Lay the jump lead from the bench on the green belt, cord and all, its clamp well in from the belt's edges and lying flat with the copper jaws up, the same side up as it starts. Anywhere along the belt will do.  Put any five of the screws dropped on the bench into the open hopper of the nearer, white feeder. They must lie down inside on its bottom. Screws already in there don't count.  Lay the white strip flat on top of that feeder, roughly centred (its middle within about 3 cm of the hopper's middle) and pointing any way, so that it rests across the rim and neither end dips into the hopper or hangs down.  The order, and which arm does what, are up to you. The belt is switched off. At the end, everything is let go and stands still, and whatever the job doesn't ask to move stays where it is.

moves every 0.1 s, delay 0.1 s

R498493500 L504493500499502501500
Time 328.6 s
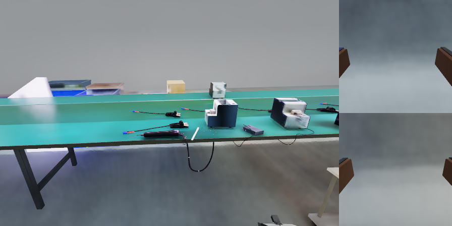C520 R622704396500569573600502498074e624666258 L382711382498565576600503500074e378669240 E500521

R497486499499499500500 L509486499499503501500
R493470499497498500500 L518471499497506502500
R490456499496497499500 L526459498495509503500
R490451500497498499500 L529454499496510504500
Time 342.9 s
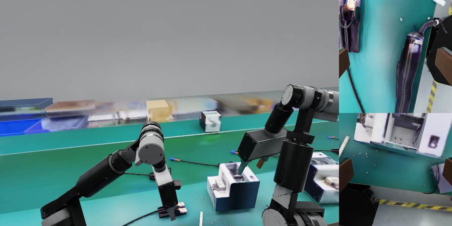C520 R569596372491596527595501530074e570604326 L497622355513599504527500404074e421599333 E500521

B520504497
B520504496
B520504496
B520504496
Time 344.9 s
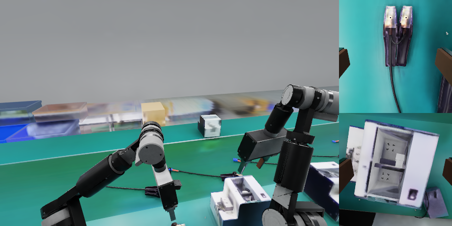C519 R571596373491596527596501528074e572604326 L498622356513599504526500403074e423598335 E500521

hold
hold
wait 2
L493523496499501504500e497512497
L481565487497502513500e494532490
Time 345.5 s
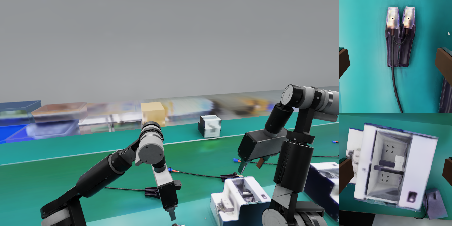C519 R569597372491596527595501530074e571605326 L496625354512599504528500404074e422601332 E500521

L479570483496503514500e495534488
L490532490497502506500e497517494
L498505498
hold
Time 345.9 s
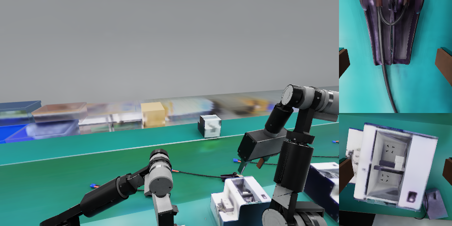C519 R569597372491596527595501530074e571605326 L491645350499600500525500403074e420610328 E500521

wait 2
L500505500
L500511500500501500500
L500513500
L500513500
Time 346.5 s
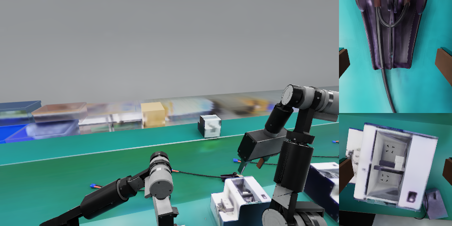C519 R569597372491596527595501530074e571605326 L491648350499600500524500403074e420612328 E500521

L500507500
L500507500e502509494
L500510500e502512493
L500509499
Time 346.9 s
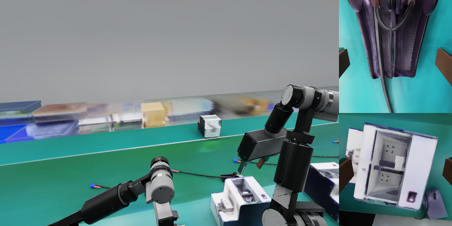C519 R569597372491596527595501530074e571605326 L491652350499600500524500403074e420615326 E500521

L500506499
L500503500500500500460
L499501500500500500460
L499500500500500500473
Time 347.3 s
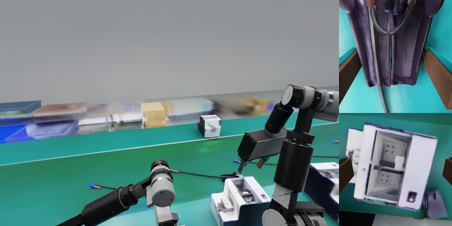C519 R569597372491596527595501530074e571605326 L491654350499600500524500403049e419617325 E500521

L500499500500500500481
L500499500500500500481
L500500500500500500481
L500493500
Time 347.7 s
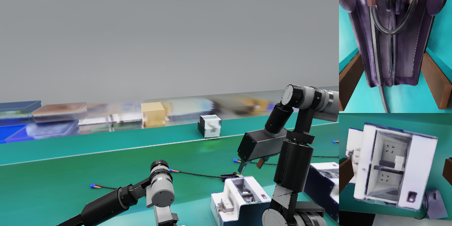C519 R569597372491596527595501530074e571605326 L491654350499600500524500403045e419616326 E500521

L500486500
L496472502
L492459504
L488458506
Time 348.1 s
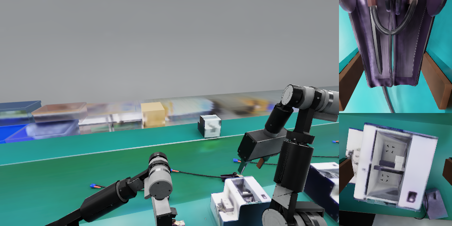C519 R569597372491596527595501530074e571605326 L489645350498600499524500403045e420612327 E500521

L483460508
L479462510
L477463511
L476464510
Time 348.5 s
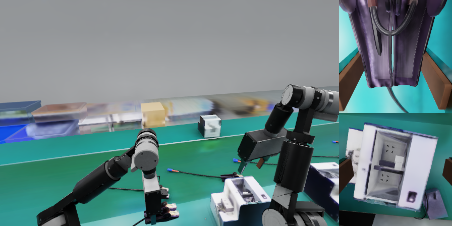C519 R569597372491596527595501530074e571605326 L481628353499600499524500403045e417604332 E500521

L476464510e481473514
L476464511e480470514
L474464512
L482474508
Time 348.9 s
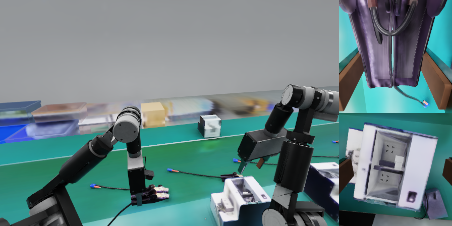C519 R569597372491596527595501530074e571605326 L470613358499600499524500403045e411594337 E500521

L490484504
L496492502
L500498501
hold
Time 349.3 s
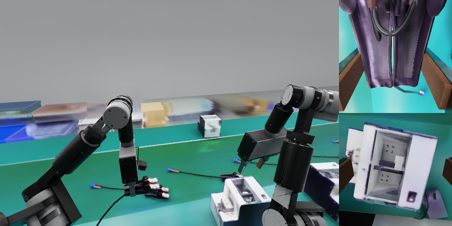C519 R569597372491596527595501530074e571605326 L466607359499600500524500403045e409589338 E500521

hold
L498500502e498500500
L492501507500501500490e494500501
L484502513500502500490e488500502
L476503519499503500490e482501503
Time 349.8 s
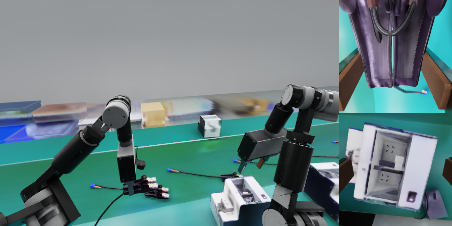C519 R569597372491596527595501530074e571605326 L463607362499600500522500403045e406589339 E500521

L468503524499504500490e477501503
L460503528500504500490e472501503
L454504529499505500490e468500502
L447504530499506500490e465500501
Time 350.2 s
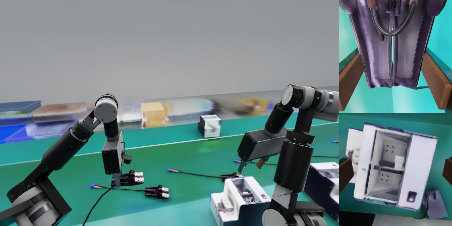C519 R569597372491596527595501530074e571605326 L448609373499600499515499401045e396590339 E500521

L440503531500505500490e462500500
L437503529500505500490e460499498
L432502526500506500490e459498496
L429501522500506500490e459498495
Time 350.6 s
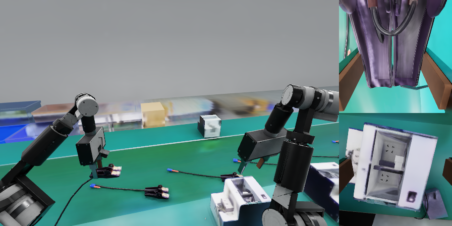C519 R569597372491596527595501530074e571605326 L421611385499600498505498400045e379590339 E500521

L428500519500506500490e460497493
L429499515500506500490e462496492
L430498511500506500490e463496490
L434497507501506500490e465496490
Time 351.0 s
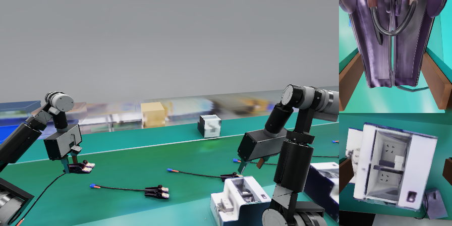C519 R569597372491596527595501530074e571605326 L390611393499600498494498400045e362589336 E500521

L439497503501505500490e468496489
L445497501501504500490e473496490
L453496499501504500490e477496491
L462497498500504500490e482496492
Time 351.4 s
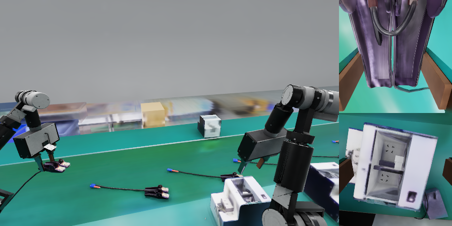C519 R569597372491596527595501530074e571605326 L365609394499600500486500401045e349587332 E500521

L473498498e487496494
L485498499e493498497
L495499500e498499499
hold
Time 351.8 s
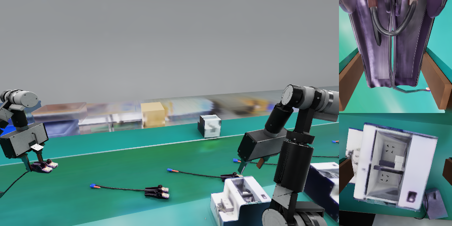C519 R569597372491596527595501530074e571605326 L355609394499600500483500401045e344586329 E500521

hold
hold
hold
L507526506e503515498
L522583516e511549492
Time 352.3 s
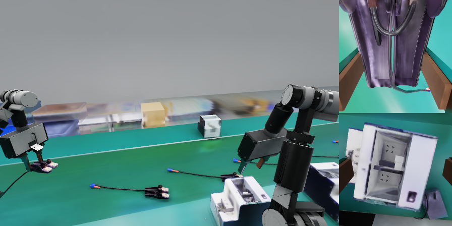C519 R569597372491596527595501530074e571605326 L355611394499600500483500401045e345589329 E500521

L533623514e517571485
L529603502e514558483
L513545496e505525491
L502507498
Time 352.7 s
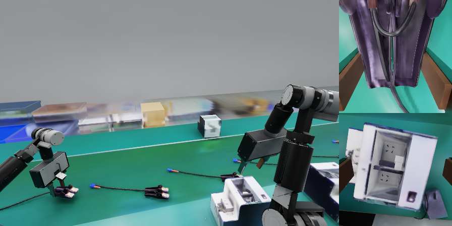C519 R569597372491596527595501530074e571605326 L366650399499600500483500401045e349609324 E500521

hold
hold
hold
L500504500
L499509500
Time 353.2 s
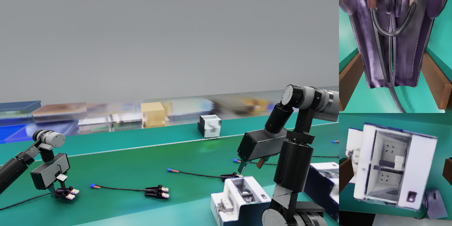C519 R569597372491596527595501530074e571605326 L366651399499600500483500401045e350610324 E500521

L499508500
L500506500
L500504500
L500503500
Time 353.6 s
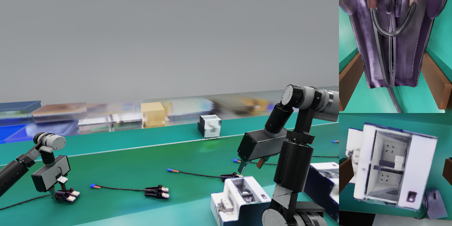C519 R569597372491596527595501530074e571605326 L366654399499600500484500401045e350612323 E500521

L500501500500501500526
L500500499500501500526
L500500500500500500511
hold
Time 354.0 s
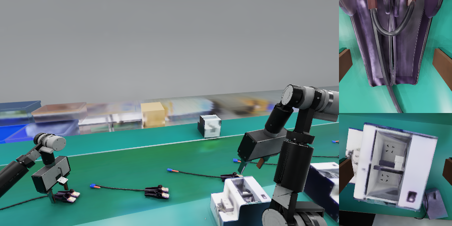C519 R569597372491596527595501530074e571605326 L366655399499600500483500401070e349612323 E500521

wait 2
L500493500
L500486500
L501470498
L501457497
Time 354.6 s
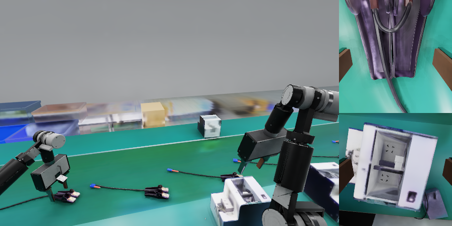C519 R569597372491596527595501530074e571605326 L366650398499600500483500401070e349610324 E500521

L502457490
L503459481
L504462475
L504465472
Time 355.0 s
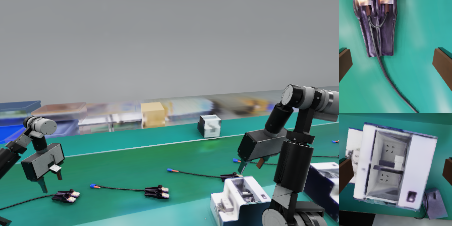C519 R569597372491596527595501530074e571605326 L367632392499600500483500401070e349605326 E500521

L503476481
L502485490
L501493495
hold
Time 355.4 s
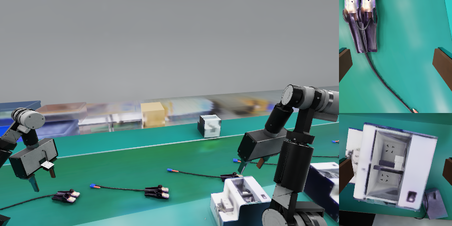C519 R569597372491596527595501530074e571605326 L368623384499600500483500401070e348604326 E500521

hold
hold
R495501501500497499500e499501499
R483505504502489496500e498504497
R468510505503479494500e496509495
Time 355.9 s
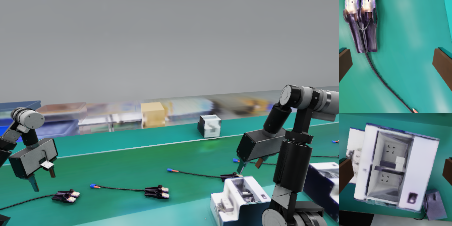C519 R567598373491596527594499535074e570606326 L368622384499600500483500401070e348604326 E500521

R455516504502473493500e495511493
R448522500501470493500e495512492
R446525495500469494500e495513492
R450525491500472495500e495512492
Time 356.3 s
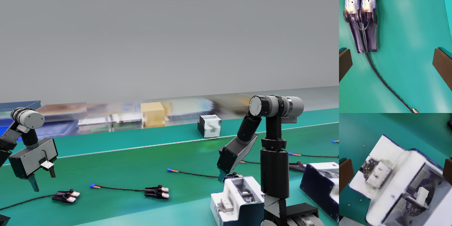C519 R546606374489596526570489570074e569610323 L368622384499600500483500401070e348604326 E500521

R460521490499478497500e496509493
R476513492498487498500e498505496
R492505497500496499500e499502499
hold
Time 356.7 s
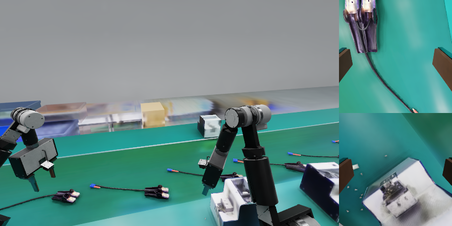C519 R532613370486597522548487587074e567614321 L368622384499600500483500401070e348604326 E500521

hold
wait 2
R500504500499497499500e501501500
R499518501498491496500e503506498
R498534503496485493500e505512496
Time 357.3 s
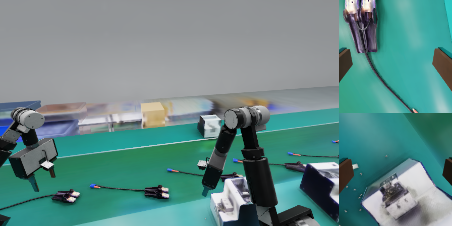C519 R531615371487597521543487589074e568615320 L368622384499600500483500401070e348604326 E500521

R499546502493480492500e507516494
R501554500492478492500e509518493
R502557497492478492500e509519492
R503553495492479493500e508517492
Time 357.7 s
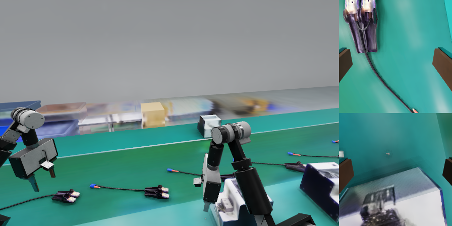C519 R531636371494600508512493599074e571622318 L368622384499600500483500401070e348604326 E500521

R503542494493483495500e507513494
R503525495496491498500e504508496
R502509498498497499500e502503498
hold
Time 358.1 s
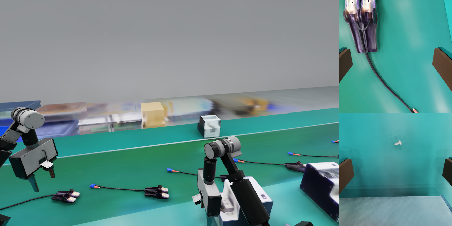C519 R532652369500600499491501600074e573627315 L368622384499600500483500401070e348604326 E500521

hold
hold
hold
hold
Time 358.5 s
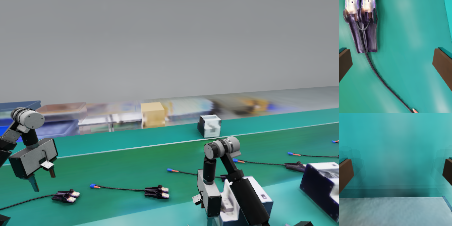C519 R532652369500600499491501600074e573627315 L368622384499600500483500401070e348604326 E500521

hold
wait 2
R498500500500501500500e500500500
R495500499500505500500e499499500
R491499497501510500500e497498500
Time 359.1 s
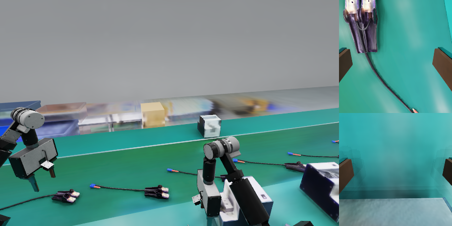C519 R531652369500600499493501600074e573627316 L368622384499600500483500401070e348604326 E500521

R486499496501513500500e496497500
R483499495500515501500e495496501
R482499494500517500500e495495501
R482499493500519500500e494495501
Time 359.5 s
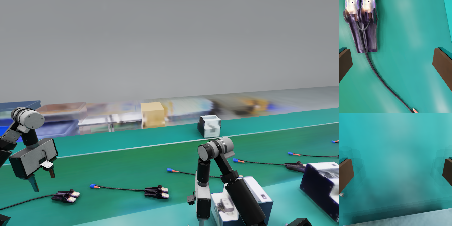C519 R525652367499600499515501599074e571626316 L368622384499600500483500401070e348604326 E500521

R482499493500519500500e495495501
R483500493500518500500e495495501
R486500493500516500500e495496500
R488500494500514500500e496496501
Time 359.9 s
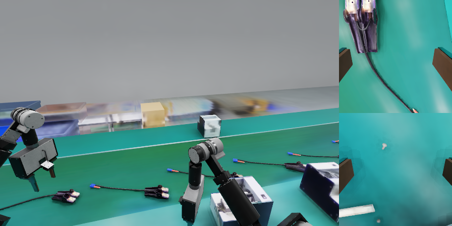C519 R517652364499600499542501591074e569624316 L368622384499600500483500401070e348604326 E500521

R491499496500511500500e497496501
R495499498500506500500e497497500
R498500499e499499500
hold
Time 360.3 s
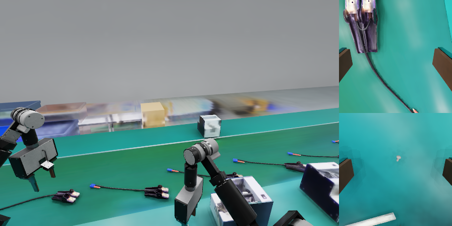C519 R514652362499600500554501584074e568623316 L368622384499600500483500401070e348604326 E500521

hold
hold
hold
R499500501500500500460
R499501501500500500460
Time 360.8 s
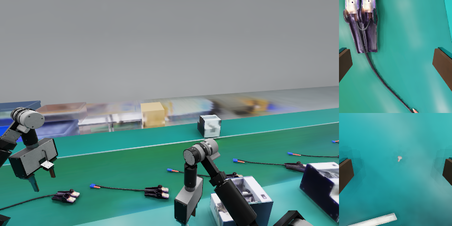C519 R514652362499600500554501584063e568623316 L368622384499600500483500401070e348604326 E500521

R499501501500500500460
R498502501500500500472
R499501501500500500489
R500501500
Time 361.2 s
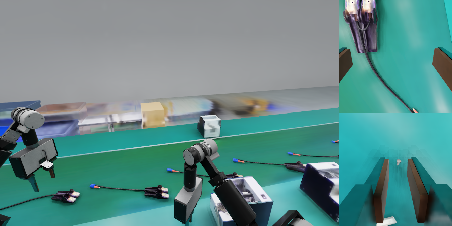C519 R514653363499600500554501584014e568623316 L368622384499600500483500401070e348604326 E500521

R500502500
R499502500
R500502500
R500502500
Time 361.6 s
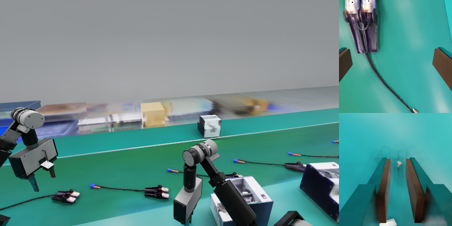C519 R513653363499600500554501584012e568623316 L368622384499600500483500401070e348604326 E500521

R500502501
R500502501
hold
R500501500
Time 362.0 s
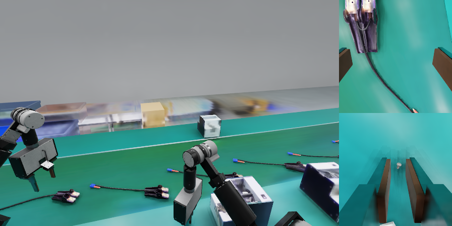C519 R513654363499600500554501584012e568624316 L368622384499600500483500401070e348604326 E500521

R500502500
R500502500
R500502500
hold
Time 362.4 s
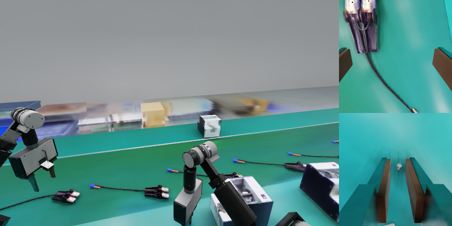C519 R513655363499600500554501584012e568624315 L368622384499600500483500401070e348604326 E500521

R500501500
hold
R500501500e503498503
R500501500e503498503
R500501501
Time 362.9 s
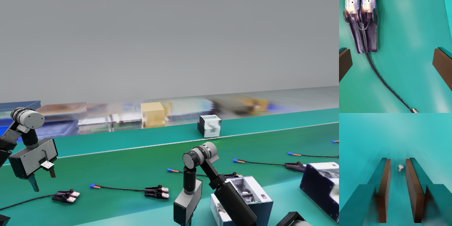C519 R513656363499600500554501584012e569624316 L368622384499600500483500401070e348604326 E500521

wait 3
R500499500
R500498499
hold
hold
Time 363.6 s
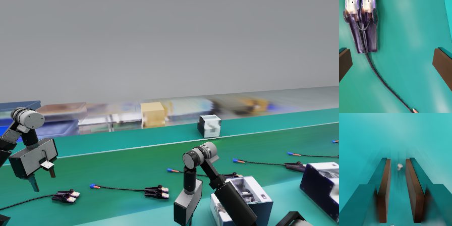C519 R514656363499600500554501584012e569624316 L368622384499600500483500401070e348604326 E500521

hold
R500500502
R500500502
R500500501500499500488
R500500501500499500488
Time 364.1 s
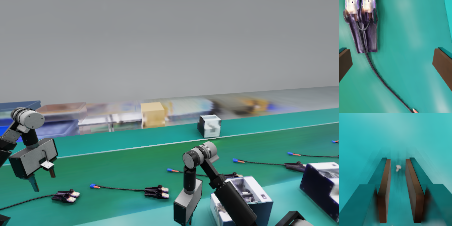C519 R514656363499600500554501584007e569624316 L368622384499600500483500401070e348604326 E500521

hold
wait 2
R502493500
R504487499500501500498
R516477499501503501498
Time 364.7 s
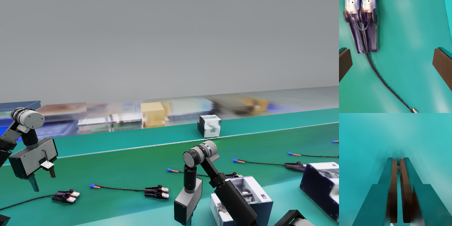C519 R514654363499600499554501584003e570623317 L368622384499600500483500401070e348604326 E500521

R527469499502503501498
R529469499502503501498
R530469499502504501498
R530468499502504501498
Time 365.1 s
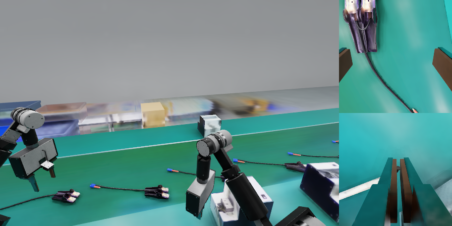C519 R525641362498600502558500582003e575622320 L368622384499600500483500401070e348604326 E500521

R528467499502503501498
R527466500503503501498
R527466500503503501498
R528466499502503502498
